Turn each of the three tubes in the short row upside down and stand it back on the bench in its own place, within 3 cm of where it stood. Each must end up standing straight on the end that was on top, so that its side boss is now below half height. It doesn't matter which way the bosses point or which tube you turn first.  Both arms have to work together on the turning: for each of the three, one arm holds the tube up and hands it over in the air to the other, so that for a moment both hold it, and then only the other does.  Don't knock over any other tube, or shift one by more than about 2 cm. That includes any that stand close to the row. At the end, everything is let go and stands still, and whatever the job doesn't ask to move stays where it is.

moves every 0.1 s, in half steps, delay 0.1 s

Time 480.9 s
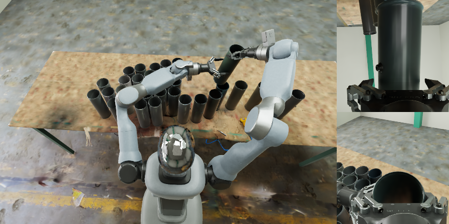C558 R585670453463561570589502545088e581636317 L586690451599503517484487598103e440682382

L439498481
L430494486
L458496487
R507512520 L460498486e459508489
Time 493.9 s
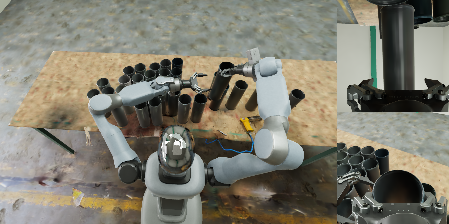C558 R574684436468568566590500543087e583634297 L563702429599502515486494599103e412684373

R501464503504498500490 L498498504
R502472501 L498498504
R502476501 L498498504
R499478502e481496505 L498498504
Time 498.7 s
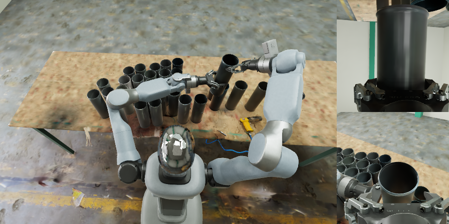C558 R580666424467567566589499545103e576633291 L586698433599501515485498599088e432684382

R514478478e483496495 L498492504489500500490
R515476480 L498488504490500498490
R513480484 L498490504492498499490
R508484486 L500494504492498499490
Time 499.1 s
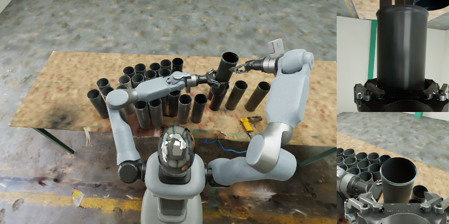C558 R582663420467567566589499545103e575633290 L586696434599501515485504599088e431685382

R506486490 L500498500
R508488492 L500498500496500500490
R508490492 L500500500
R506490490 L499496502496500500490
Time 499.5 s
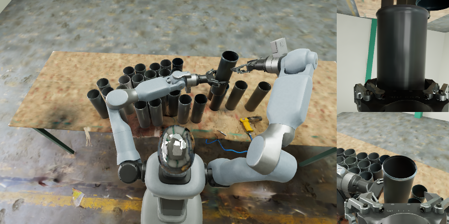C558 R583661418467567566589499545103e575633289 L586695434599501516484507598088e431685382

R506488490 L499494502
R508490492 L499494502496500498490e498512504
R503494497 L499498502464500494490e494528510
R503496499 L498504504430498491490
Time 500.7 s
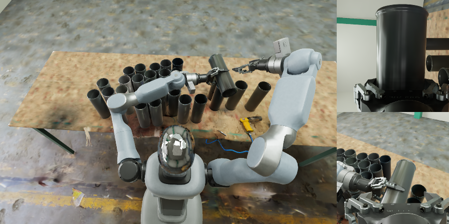C558 R584659417467567567589499545103e575633288 L586696435598505517499598478088e429705387

L504498491397500483490
L504494491397500481490e510560508
L505494489399500482490e514562508
L504494491402500481490
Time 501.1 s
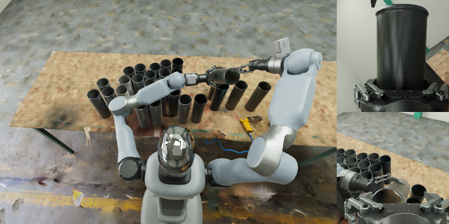C558 R584659417467567567589499545103e575633288 L586697435599506515510551415088e430715389

L505492489418500483490
L506494492432500487490
L506490492465500490490
L505490493496500494490e500498500
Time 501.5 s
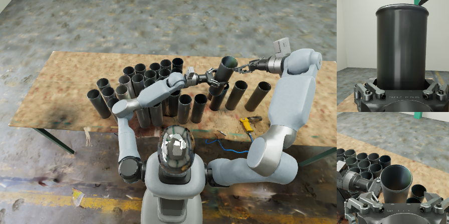C558 R584659417467567567589499545103e575633288 L586697434599505514514504401088e432723389

L502492494e498492499
L502492494
L504492495
L504492495
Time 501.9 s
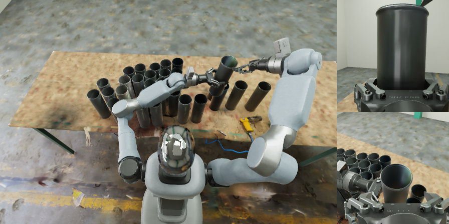C558 R584659417467567567589499545103e575633288 L586696434599505514514505401088e432723389

L504496495
L502498496
hold
hold
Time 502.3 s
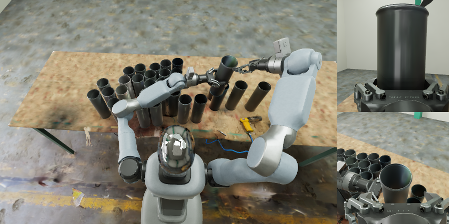C558 R584659418467567567589499545103e575633289 L586695434599504514514505401088e432723389

hold
R486514522
R474528548
R465540553500498500500
R469544548
R471548549 Le496484500
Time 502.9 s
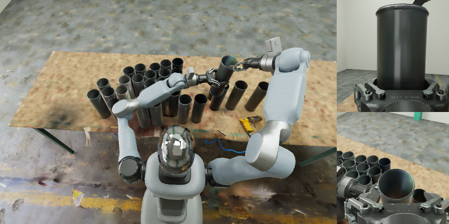C558 R578665428467565568589498545103e574632294 L586696433599503514513505401088e432722389

R472550547 Le496480500
R475548539
R478544536
R484530522499500497460
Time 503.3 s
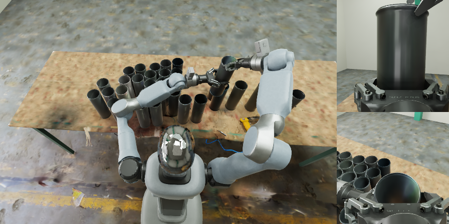C558 R575673435467566568589498545103e573632298 L586696433599504514513505401088e432721389

R492514508499500497460
R497502503500500500460
R497502501500500500460
R497502501500500500460
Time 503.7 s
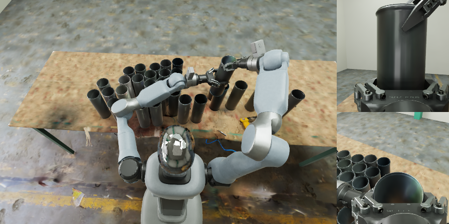C558 R574674436468566568589498545087e573632299 L586696433599504514514505401088e432721389

R497502501500500500460
L502500501500500500516
L503500499500500500516
L501500498499500502514
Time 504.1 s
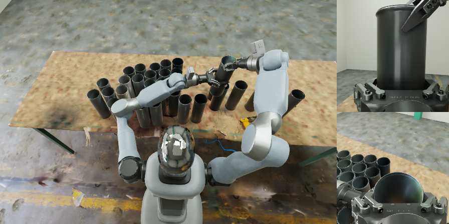C558 R574676436468567567589499545087e573632299 L586693433599502514514506401098e431721389

R499492502 L502516501497500503505
R499492502 L502514501
R499492502 L502512501
R499494502 L500506500
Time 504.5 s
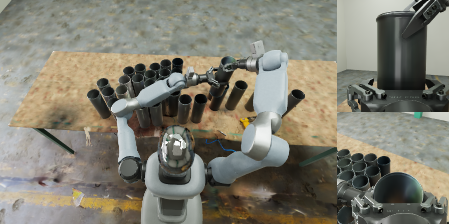C558 R574675436468567567589498545087e573632299 L586695433599503514514505401102e430721389

R500494500 L471502497
L440502493
Re512502496 L436498493
R501512498e515504495 L442498484
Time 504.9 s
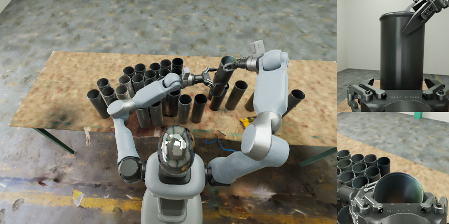C558 R574675436468566568589498545087e573632299 L576695433599504514514505401102e422722386

R505526498497500501490 L436498482
R504536495 L427496487
R503528497 L455496488e458492480
R503536497497504501490 L457498489e461490479
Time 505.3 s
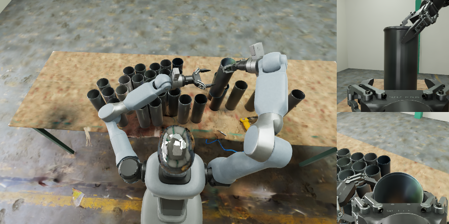C558 R574679436468567567589498545087e575632298 L565695431599503514514504401102e412722381

R502544501 L442498484
R501554498496502500490e519504497 L426496491
R499536497e520504498 L457496489
R496546500496502498490 L487500495
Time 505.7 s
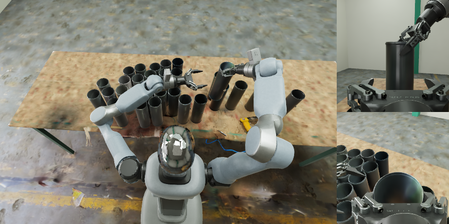C558 R575687436469567567590499543087e576633298 L553694429599503514514505401102e404721377

R493564506496506498490 L500500494
R492578503494506500490
R493582501494504500490e526506506
R496580505496506498490e532508507
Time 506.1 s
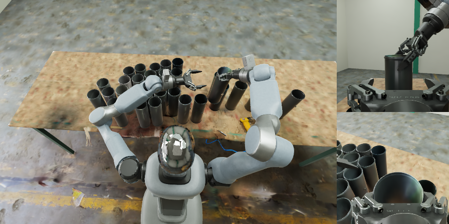C558 R575699438473569568592498538087e577633299 L553695429599503514514505401102e403721376

R493578501496506500490
R489578500494504500490
R494582500494506500490 Le496488498
R496580500494506498490e530510517 Le496488498
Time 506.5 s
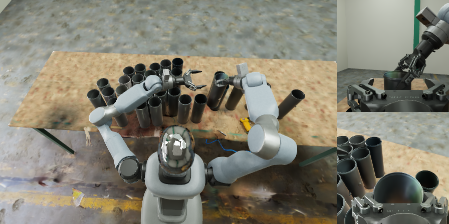C558 R574713439477570568594499533087e581634302 L553694429599503514514504401102e403721376

R494580498494504498490e541514515
R493580497496504500490
R493578497
R497578492496502500490
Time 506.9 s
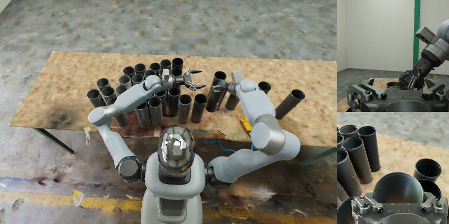C558 R574728440480571567595498530087e586636306 L553694429599503514514505401102e403720376

R501578492e534514523
R504574491e536516522
R497550492
R499538493
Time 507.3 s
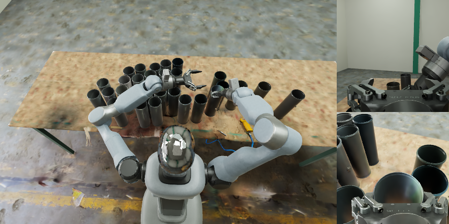C558 R575740439480572567596499529087e590638311 L553694429599503514514505401103e403720376

R505538493
R504542491
R501536492
R500528494
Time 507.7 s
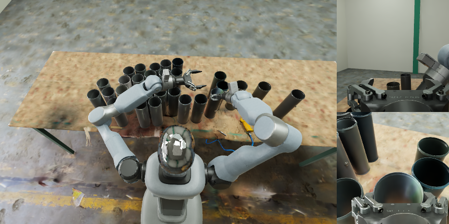C558 R576746439480572567596499529087e592639313 L553694429599503514514505401103e403720376

R502524494
R500520494
R500518494
R500518496
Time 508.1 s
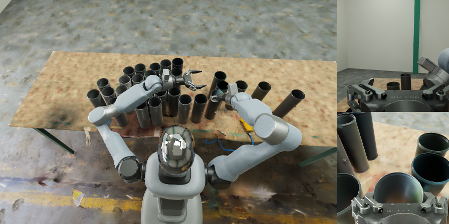C558 R577748438480572567596499529087e593639314 L553694429599503514514505401103e403720376

R500520496
R498520495
R498514495e513506501
R498510495e512506498
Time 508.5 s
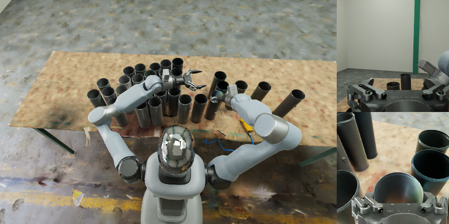C558 R577751438481572567596499529087e594640315 L553694429599503514514505401103e403720376

R495506496
R495504496
R495504496
R495504496
R495504496
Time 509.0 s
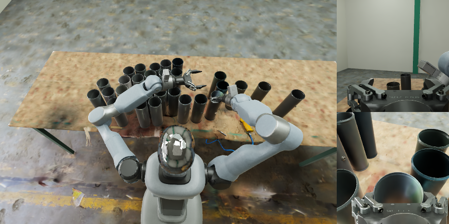C558 R577751438481572567596499529087e594640315 L553694429599503514514505401103e403720376

R497504497
R499504497
R499504497
R499504497
R499504497
R499504497
R499504497
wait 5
R501502498500502500514
R501502498500502500508
R501502498500500500506
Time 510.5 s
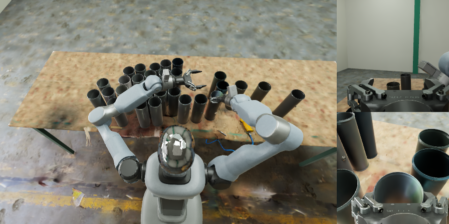C558 R576752437481572566596499529095e595641315 L553694429599503514514505401103e403720376

R503496503
R502496505
R502496505
R511470479
R518444451
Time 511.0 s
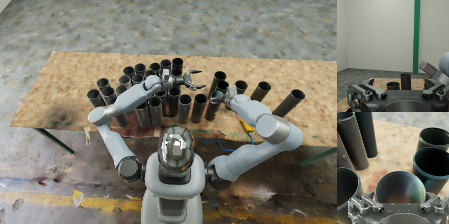C558 R578748434481572566596499529095e593639309 L553694429599503514514505401103e403720376

R517434449502512501500
R516442452500524500500
R517454479501530498508
R522460505501534498508e478492476
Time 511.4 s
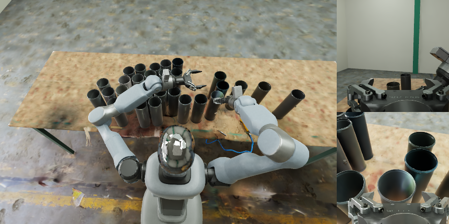C558 R582738428491572569599500513097e589637299 L553694429599503514514505401103e403720376

R516478528499536497506e495498513
R512486548503534499500
R505498530500518500500
R508498527499516497500e525510528
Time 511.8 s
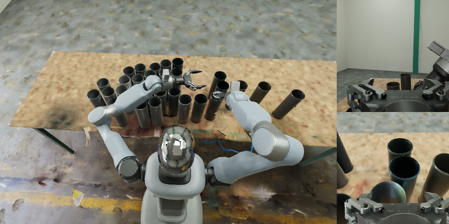C558 R585735434506572569600500491102e590637302 L553694429599503514514505401103e403720376

R512496533501524498500e608548532
R502498536501520503500
R495498522500510504500
R497496518500508500500e565548527
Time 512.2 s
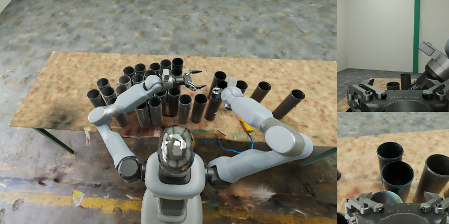C558 R588735440516572567597499477102e604645308 L553694429599503514514505401103e403720376

R501498518500510500500e566554534
R499500517501510503500
R501498513502508501500
R501498513500508500500e530532528
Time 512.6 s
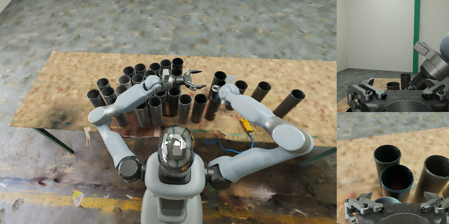C558 R588734443521572566596499471102e614653314 L553694429599503514514505401103e403720376

R504500512500508500500e533538529
R501500513499506502500
R502498512500506500500
R503496508
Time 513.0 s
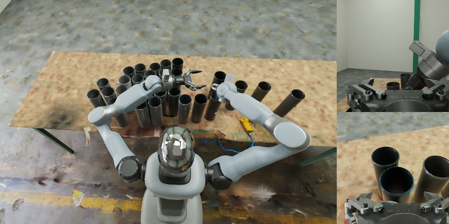C558 R589734445525572565594499465102e618658319 L553694429599503514514505401103e403720376

Re519524512
Re518522508
hold
hold
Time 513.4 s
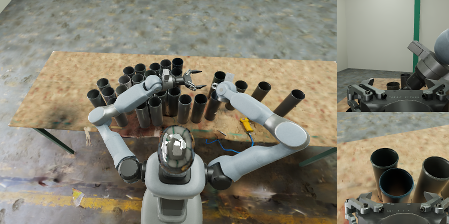C558 R589734446525572565594499465102e620661321 L553694429599503514514505401103e403720376

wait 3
R509520521500498500500
R515542541500492500500
R515544532497494501500e524542530
R516544530e522544535
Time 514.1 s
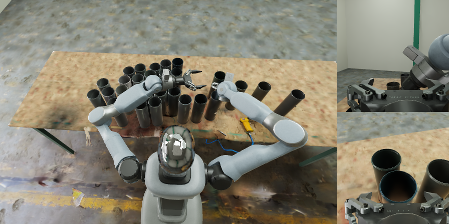C558 R591740451523572565595498468102e621664325 L553694429599503514514505401103e403720376

R512546544
R511542535
R509530525
R508528527e509532525
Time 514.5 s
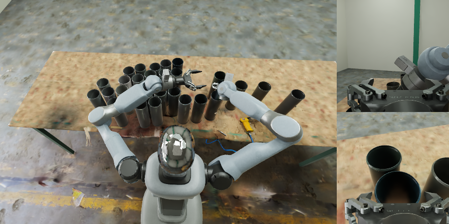C558 R593747458523572566595499469102e623670331 L553694429599503514514505401103e403720376

R506520518500500500460e512530518
R503512503499500502460
R498500499502500501460
R500500500502500501460
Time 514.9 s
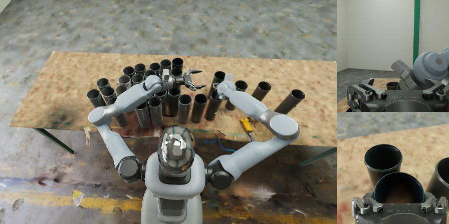C558 R594750460522572566595499469087e624673333 L553694429599503514514505401103e403720376

R497500501500500500460
R497500501500500500460
R501472498
R506446496
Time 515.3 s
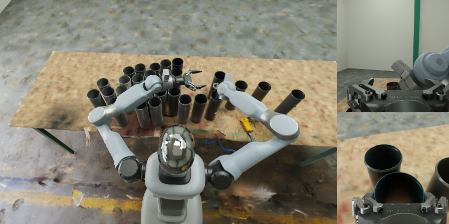C558 R594750459522573565595499469087e624672332 L553694429599503514514505401103e403720376

R512418498
R514404504507498499490e513502473
R512406503504496500490e515506474
R509440504
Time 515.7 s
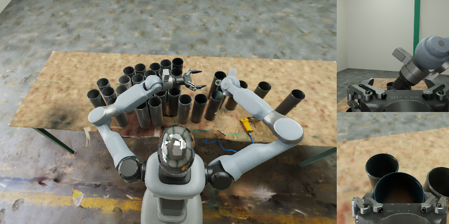C558 R596737458521574564596498471087e626672328 L553694429599503514514505401103e403720376

R503436508506490500490
R500426504504482500490
R501404509506480500490
R500430511506488500490
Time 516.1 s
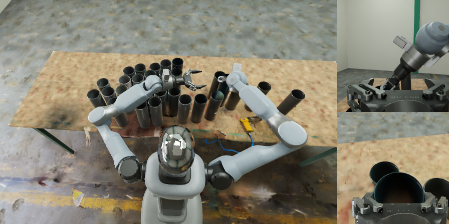C558 R595725458513574566598498483087e625669324 L553694429599503514514505401103e403720376

R501436507506486500490
R497428503502474501490e407366442
R507414505505480498490e384358445
R520404504506480496490e371378457
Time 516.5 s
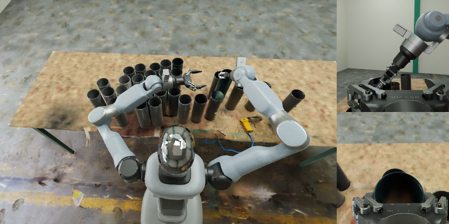C558 R591716458501574567600500499087e615656318 L553694429599503514514505401103e403720376

R520406504506476496490
R517424505506484496490
R513424505505482498490e443470502
R500420504504472500490e450478512
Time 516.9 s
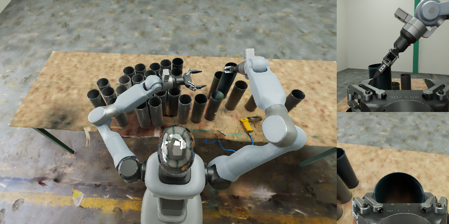C558 R592704457489574566599500516087e598642315 L553694429599503514514505401103e403720376

R507424509507480499490
R511428505508484501490 L520512510
R504424495507478503490e492498508 L540522519
R503420497510478502490e480494511 L541528521
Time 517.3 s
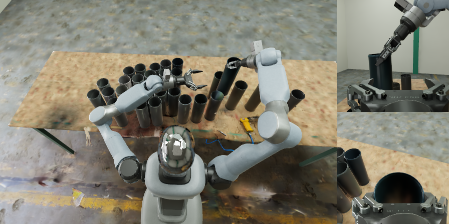C558 R592689455475571565594501535087e594641317 L558697430599503513513505401103e407720379

R510422496511484500490 L546524526502500501500
R511426489510484502490 L558524528
R509444495510490502490 L541520517
R497460486508496501490e470484490 L536510517
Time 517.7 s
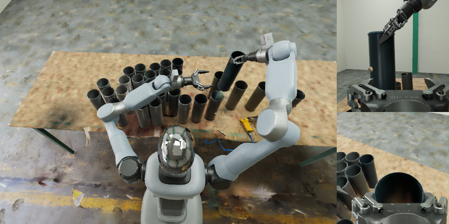C558 R593679454469568566590500543087e592640317 L567701433599504512512506401103e415721383

R485472474e456476480 L545502517
R486472472 L549504507
R485480474 L522502509
R483486473 L503500508e504488502
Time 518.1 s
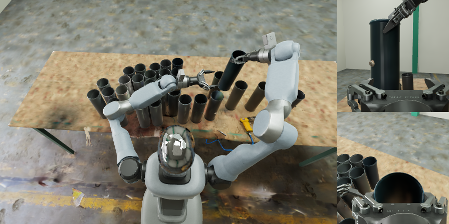C558 R591677448468568566590500544087e587637314 L575701435599504513513506401103e420721385

R481486477e465484479 L500500504e498488499
R488486482e462486486 L498500504
R491488485
R494488489
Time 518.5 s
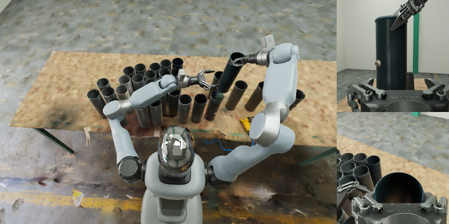C558 R588677444468568566590500544087e583635310 L575701435599504513513506401103e420720386

R491486490
R491486490
R493486491e477492493
R492486492e476492494
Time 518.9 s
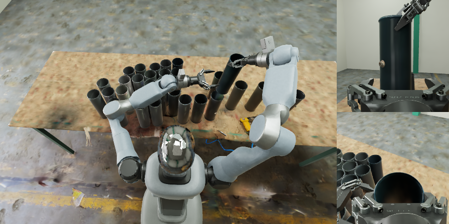C558 R587676442467568566590500544087e582635309 L574701435599504513513506401103e420720386

R496488494
R497486497
R498486499
R497486501
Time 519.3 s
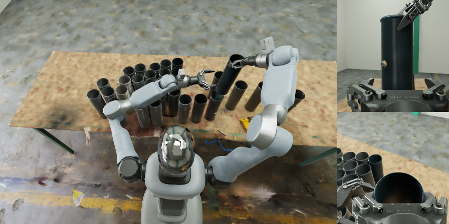C558 R586676442468568566590500544087e580634308 L574701435599504513513506401103e420720386

R497486501
R497486501
R500488500
R500492500
R500496500
hold
